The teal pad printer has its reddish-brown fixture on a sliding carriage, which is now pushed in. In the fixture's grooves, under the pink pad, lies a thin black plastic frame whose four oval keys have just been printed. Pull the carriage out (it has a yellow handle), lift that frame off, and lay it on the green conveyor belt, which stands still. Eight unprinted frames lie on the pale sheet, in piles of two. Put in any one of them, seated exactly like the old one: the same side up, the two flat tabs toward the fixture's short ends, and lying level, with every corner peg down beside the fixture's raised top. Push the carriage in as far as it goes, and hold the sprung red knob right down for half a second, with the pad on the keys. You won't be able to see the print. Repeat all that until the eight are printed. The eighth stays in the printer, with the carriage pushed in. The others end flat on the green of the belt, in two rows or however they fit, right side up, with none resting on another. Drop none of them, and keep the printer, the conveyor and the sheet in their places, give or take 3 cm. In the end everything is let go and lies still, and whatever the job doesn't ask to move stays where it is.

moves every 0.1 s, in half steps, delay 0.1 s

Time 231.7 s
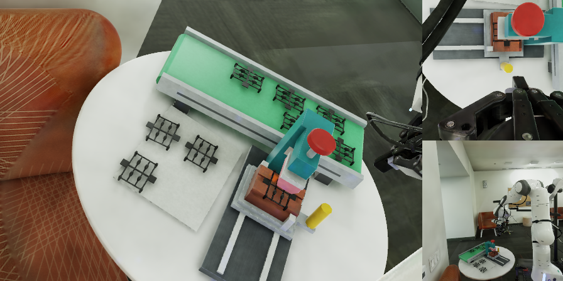C544 R615620375485597518535488593000e558499284

R421498536
R422510545
R433514539
R439526540
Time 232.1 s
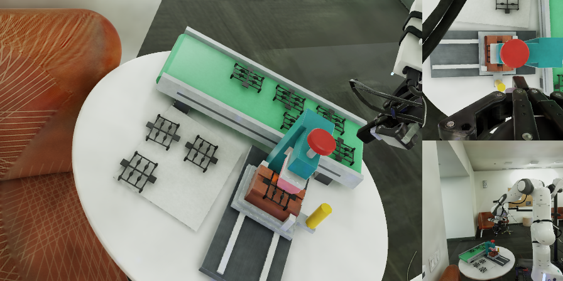C544 R606617382484597519535488593000e557499282

R446538539
R459554527
R472564518
R483568508
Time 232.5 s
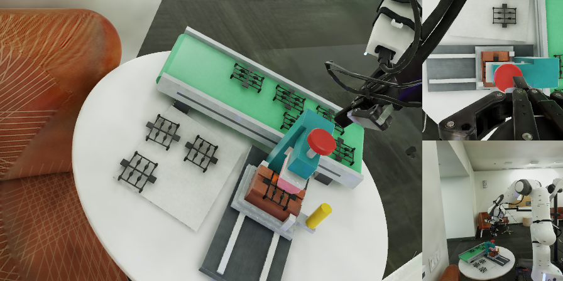C544 R599619387482597518535490593000e555499286

R492566503
R495564502
R496560500
R495550497
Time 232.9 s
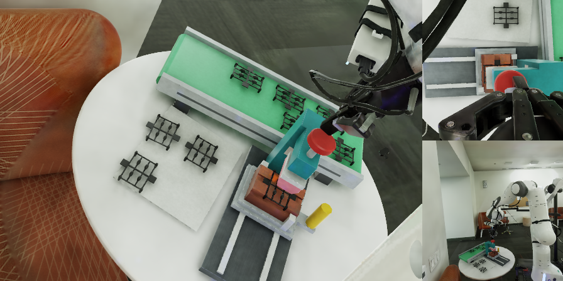C544 R598625388482597517536491593000e553501292

R495548496
R497544496
R495544496
R496542494
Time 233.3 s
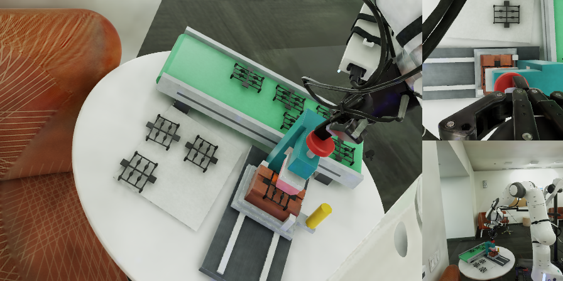C544 R598629389482597517536491593000e552502295

R497544492
R495546491
R495544491
R496544489
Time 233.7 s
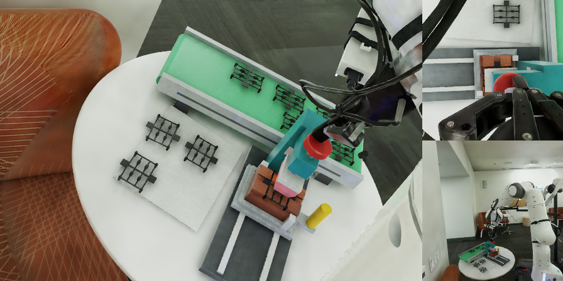C544 R598630389482597517536490593000e551502297

R496546489
R496542489
R496540489
R496538489
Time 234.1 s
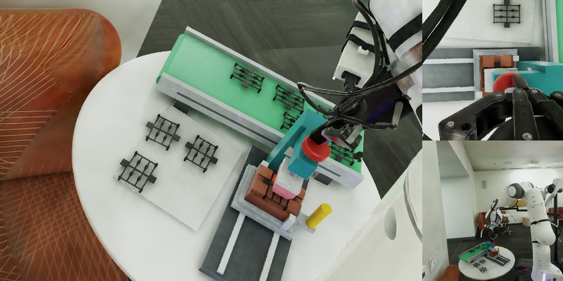C544 R598632389482597517536490593000e551503298

R496536489
R496536489
R495534487
R495526487
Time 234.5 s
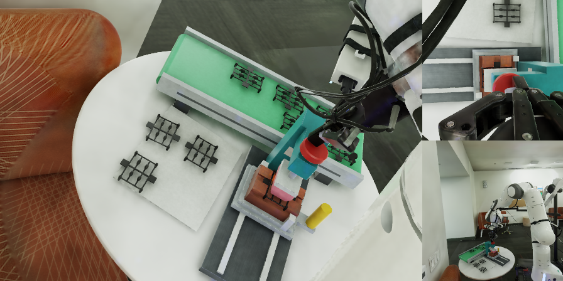C544 R598633389482597518535489593000e551503299

R495520487
R495520487
R495520487
R495520487
R495520487
R495520487
R495520487
R495520487
R495520487
R495520487
R495520487
R495520487
R495520487
R495520487
R495520487
R495520487
R495520487
R495520487
R495520487
R495520487
R495520487
R495508487
R495494487
R495462487
R495428487
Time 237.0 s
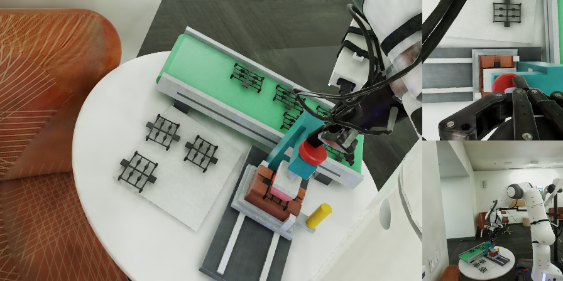C544 R598634389482597518534489593001e551503299

R506412487
R513406486
R539426487499502506500
R561446489499502506500
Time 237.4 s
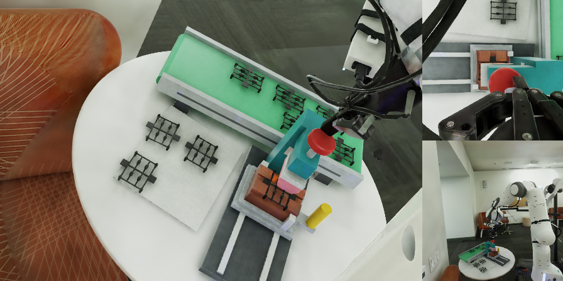C544 R600625390485597518533488594001e553501294

R558464490
R570480493
R577490501
R575496504
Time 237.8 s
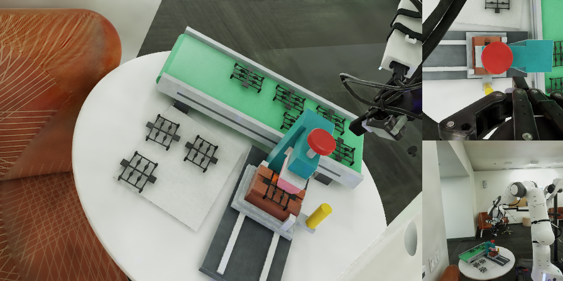C544 R609621389484597519535488593001e554502294

R570520506
R561542507
R539566507
R519580507
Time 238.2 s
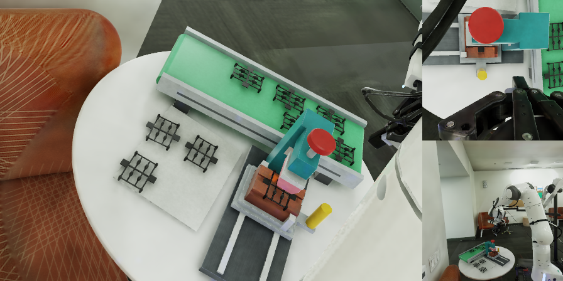C544 R620626389484597519535488593001e555506303

R507586510
R506556511
R507552512
R508554515
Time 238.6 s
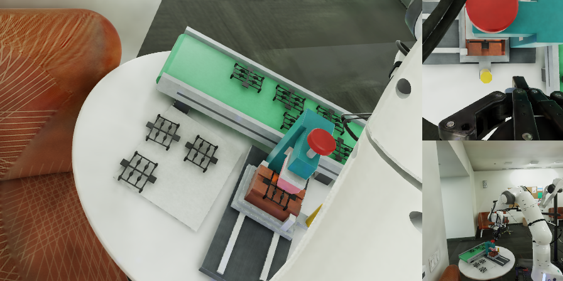C544 R620640388482597516534491593001e556512313

R507564514
R507548512
R509552513
R508556515
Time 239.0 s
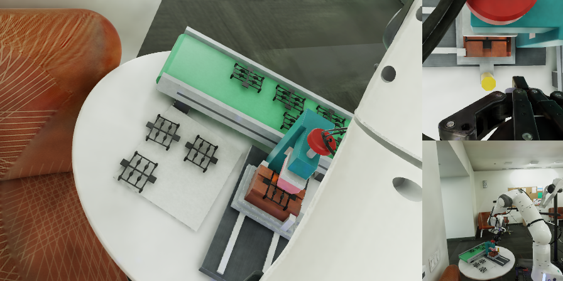C544 R620652388482597516535491593001e557517319

R509548518
R507544512
R507534510
R504514502
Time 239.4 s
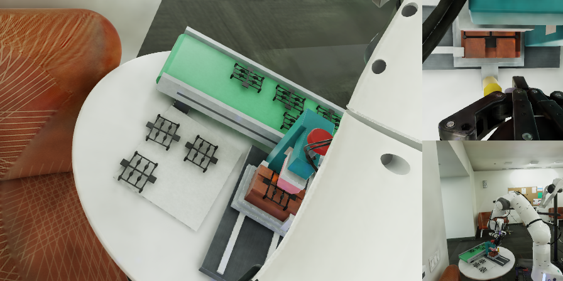C544 R619662387482597515535492593001e558522324

R500498496
R494484484
R487476472
R475474444
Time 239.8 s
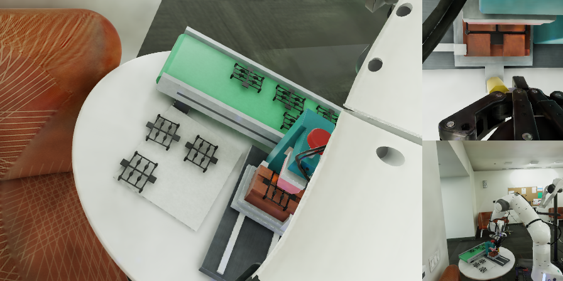C544 R619666386483597515534491593000e559524326

R464474421
R461474422
R454474414
R451474411
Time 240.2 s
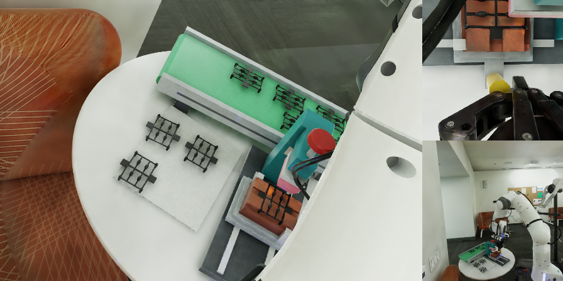C544 R618667377483597516535491593000e559520322

R453472421
R450472414
R449474412
R453472425
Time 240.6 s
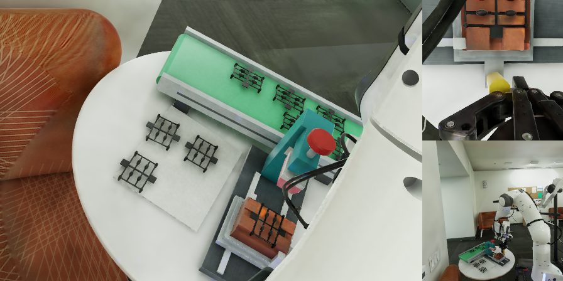C544 R614667365483597515535491593000e559515317

R459472441
R468474465
R475474482505500503500
R479474492505500503500
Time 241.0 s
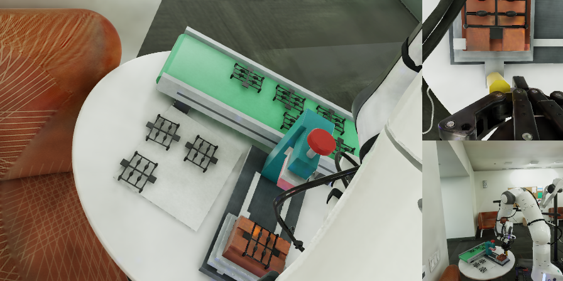C544 R610667357484597515535491593000e559512313

R479474492
R478464496502498501500
R475452502501500498500
R471430511495500496500
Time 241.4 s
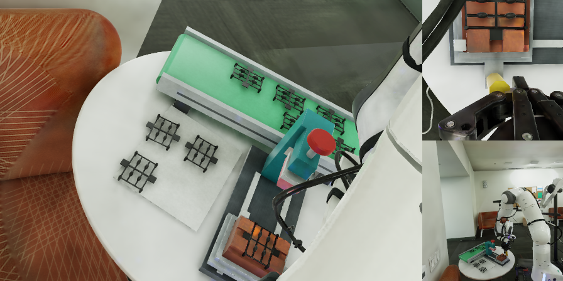C544 R610666357484597515534491594000e558511312

R466412520493502492500
R452418522492502489540
R438430519493504490540
R428454508495504491540
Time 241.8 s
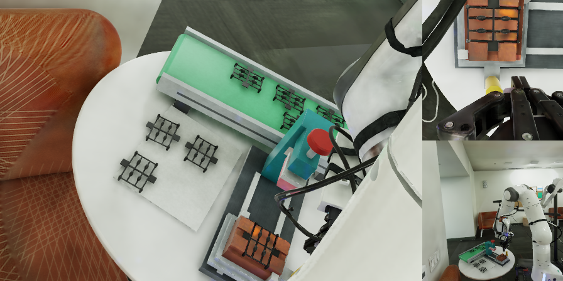C544 R606658359489599509532495594008e554507305

R427472496494506493540
R428484493493506492540
R431490492493504490540
R443502495495504491540
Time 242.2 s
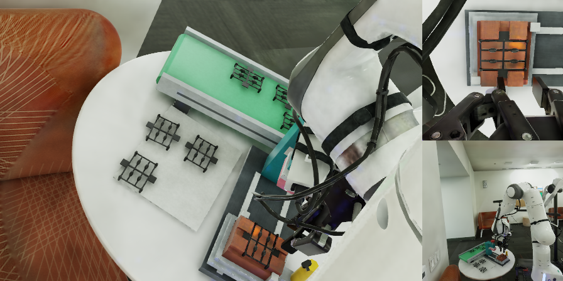C544 R596656359494600504533498594042e550503300

R453510498497504492540
R473506501498504495531
R489512506498504495523
R498516510498504495514
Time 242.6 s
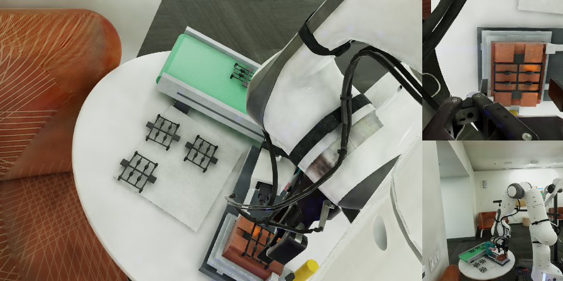C544 R588658357497600502533499594076e547503300

R499520511496504494505
R502520510498504495500
R505518513
R508516515
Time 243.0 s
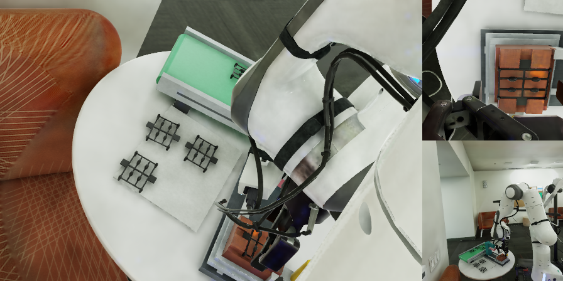C544 R587661356499600500533501594086e545505303

R509514518
R511514519
R510508520
R510504520
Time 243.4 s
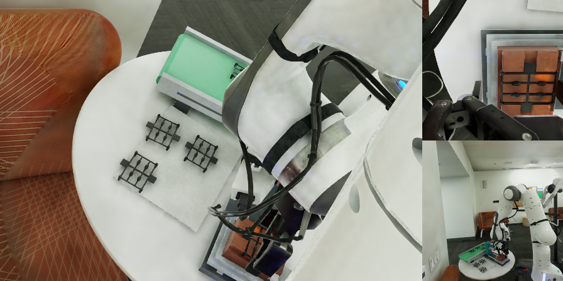C544 R587664356500600499535501594086e545506306

R508498521
R508496521
R508494521
R508494521
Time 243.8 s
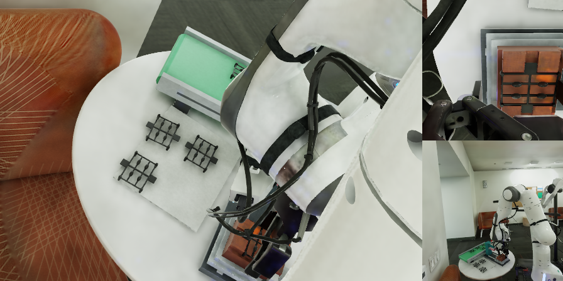C544 R587665356500600499535501594086e545507307

R505494518
R504496511
R500500504
hold
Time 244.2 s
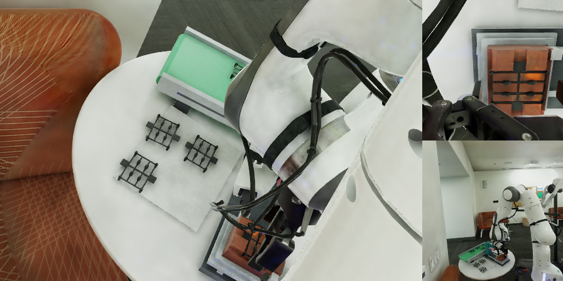C544 R589664358501600501535499594086e545507307

hold
hold
hold
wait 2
R498498499499500502460
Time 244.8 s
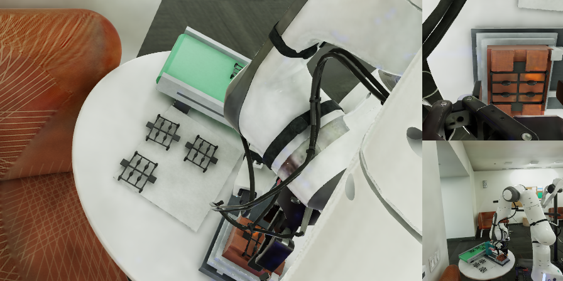C544 R589665358501600500535499594086e545507308

R498498499499500502460
R498498499499500502460
R498498499499500502460
R500498500500500500460
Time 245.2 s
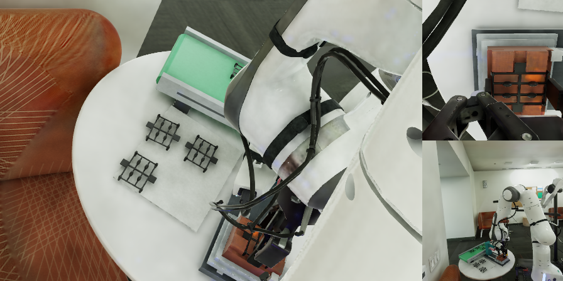C544 R588665359500600500535500594063e545507308

R499498497500500500460
R499500497500500500460
R499500497500500500460
R499500497
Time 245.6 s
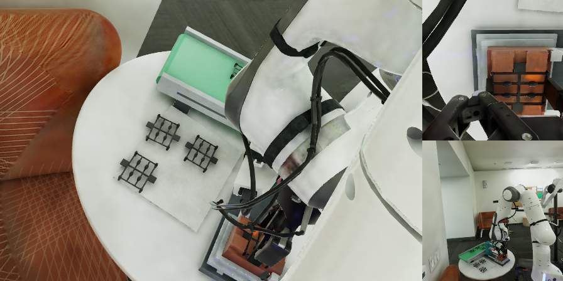C544 R588665359500600500535500594062e545507307

R499500497
R499500497
hold
R499490497
R499480497
R496464498500496500490
R490452502500492500490
R470438521502478501490
R449432538503466504490
